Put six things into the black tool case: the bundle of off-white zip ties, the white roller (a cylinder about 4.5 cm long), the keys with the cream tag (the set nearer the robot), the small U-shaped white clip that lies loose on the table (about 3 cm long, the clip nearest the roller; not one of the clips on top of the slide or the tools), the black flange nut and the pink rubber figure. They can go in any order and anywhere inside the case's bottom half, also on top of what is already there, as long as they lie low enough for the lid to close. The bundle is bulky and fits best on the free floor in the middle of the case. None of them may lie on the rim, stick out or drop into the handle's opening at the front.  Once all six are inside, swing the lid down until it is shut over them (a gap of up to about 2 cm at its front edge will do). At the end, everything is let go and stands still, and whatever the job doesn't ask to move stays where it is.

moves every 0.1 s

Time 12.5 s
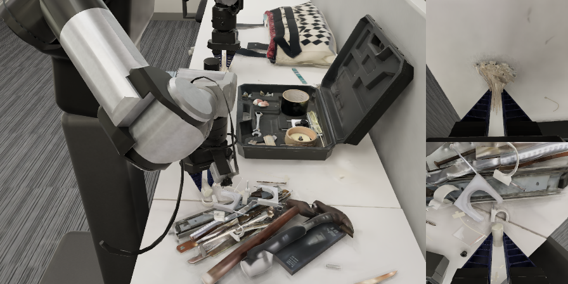C535 R489672442500600500408500462022e477583377 L504671610501600500599499484022e450572592

R501477500 L500477501
R502465499 L500465500
R504463501 L501463501
R503467501 L499468500
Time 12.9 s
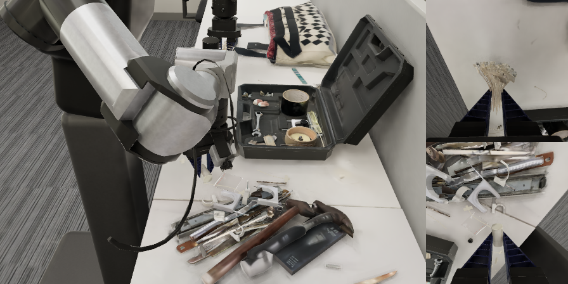C535 R488660442499600499408499462022e479579375 L505658610501600500599499484022e447565595

R502477500 L499478500
R502485500 L499486500
R501493500 L499493500
R502497500e498503499 L500497500
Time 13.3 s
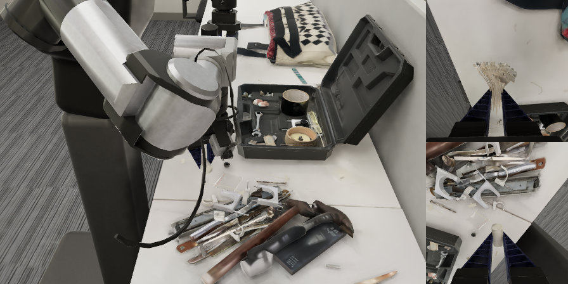C535 R489655442500600500408500462022e480576375 L504653610501600500599499484022e446561596

Re497503499
hold
hold
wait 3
R505499507 L501499497
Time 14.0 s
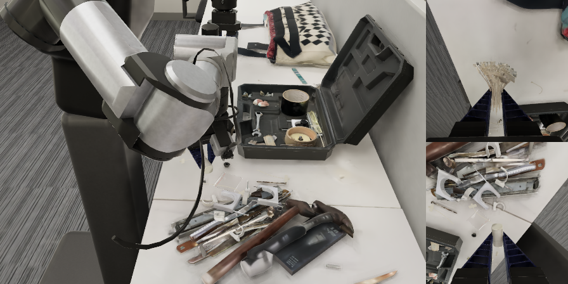C535 R489655442500600499408500462022e480577374 L504653610501600500599499484022e446561596

R509498514501500499490 L502499493
R521496528502500498490 L506499485
R529496539502500497490 L508499478
R535494547502500496490 L512498469
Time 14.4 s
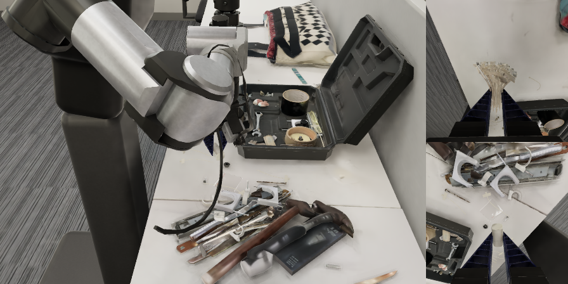C535 R498653455503600503408504461022e487579386 L507652603501600500599499485022e447561596

R535495548502501497490 L514498464
R536494549503501497490 L515498461
R536495549503501497490 L515498461
R537494549502501496490 L515498460
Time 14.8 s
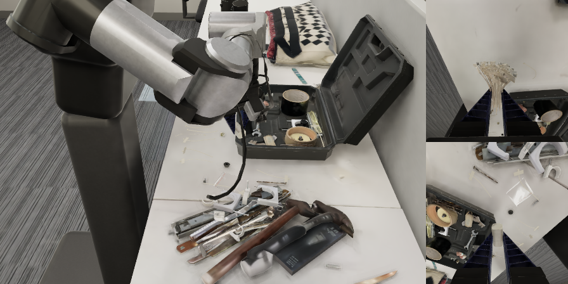C535 R512651476507600507408509462022e494579404 L513651588500600500599500485022e451563595

R537494549502501496490 L515498460500502500490
R534504544502501497490e503501544 L515498460
R530514538502501497490e498504541 L516498459
R517527522 L516498459
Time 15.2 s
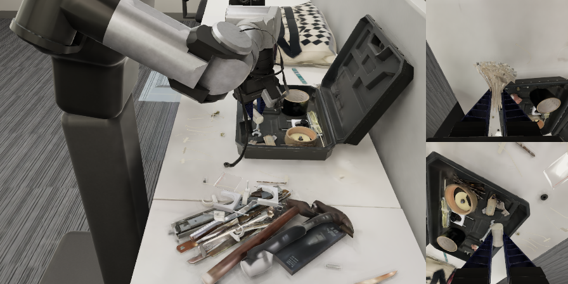C535 R525654494512599510409515462022e496579421 L518650572500600501599500484022e458567592

R509534508 L516498459
R503529499 L516498460
R500518498 L516498459
R501509498500500500514 L515498460499502500490
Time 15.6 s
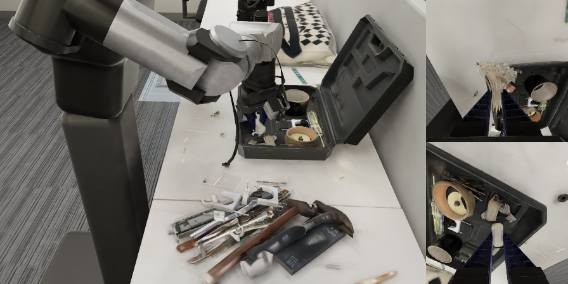C535 R526663495512599510409515462023e494582425 L524650555500600500599500484022e468574587

R500506498500500500513 L515498460
R500503499500501500511e504493500 L516498460
R500502498e505491500 L516498461
R504492496 L516497461
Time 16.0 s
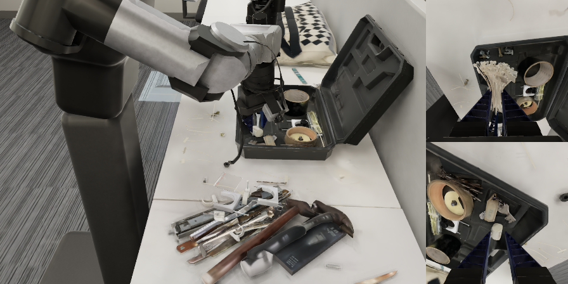C535 R526664495512599510408515463034e495580424 L530649539500600500598500483022e478579579

R502484497 L516498461e528500480
R498464493499500500510 L516498460e529497479
R495449487499499500510 L515498462
R486461471498496499506 L514505464
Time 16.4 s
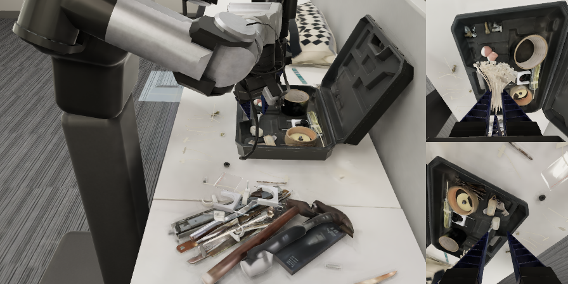C535 R524649491512599509409514461043e498575418 L536648523500600500598500482022e488580570

R476481456495494500500 L513512467500501500490
R469497446493493501500 L508519478e513502483
R469501447494493501500 L505522487e507501490
R469503446494494501500 L502525497
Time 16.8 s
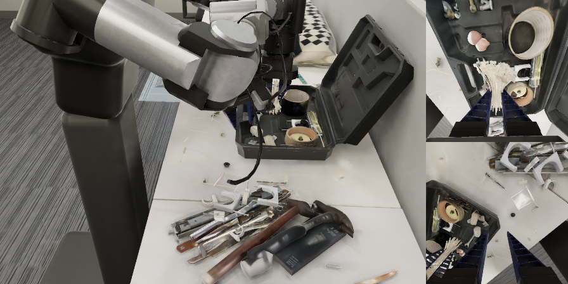C535 R512647470511599501413510452044e497573401 L539656515500600500598500482022e493582563

R469502447494494501500 L501525497
R468503446494494501500 L499526499
R469503445494494501500 L498527500
R469506446494494502500 L498522501
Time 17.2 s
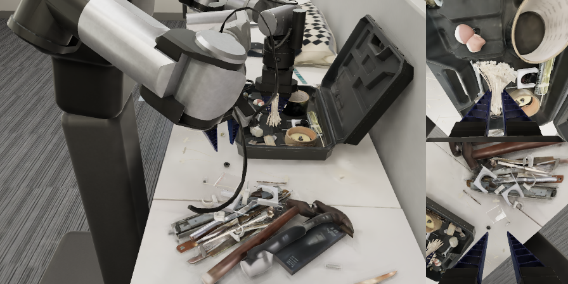C535 R499648448509599494417504444044e491571385 L539665515500600500598500482022e492585560

R469508447493493502500 L498516500
R476521461495495501500 L500509499500501500530
R484534474498498501500 L499506500500501500530
R489530487 L500503500500500500523
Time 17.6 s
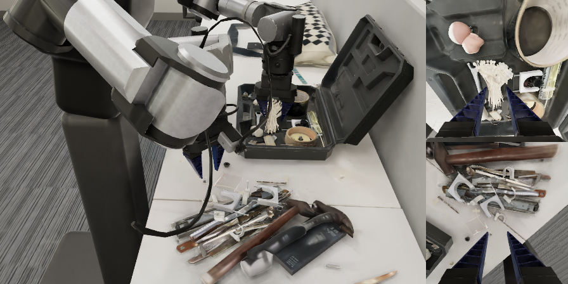C535 R491657435509599490421501439044e484572376 L539668515500600500598500481048e491586559

R496521492 L499502500500500500505
R500510498 L499493499
R499504498 L499484499
R499501500 L500460498
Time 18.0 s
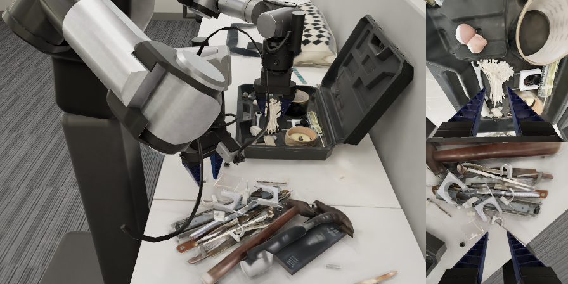C535 R491660433508599489421500439044e482574375 L538664515499600500598501482050e492585560

L499441495
L488450475497504499487
L473470457495507501487
L462489448494508502493
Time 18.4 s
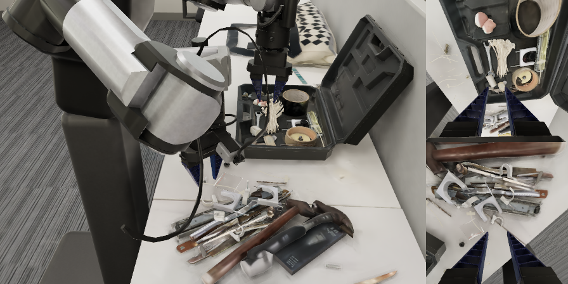C535 R490661434508599489421500439044e482574375 L530647504498600496597501477039e494581561

L461498445493509501500
L458503446493509502500e505507485
L458503446494508502500e507505482
L460503445494509502500
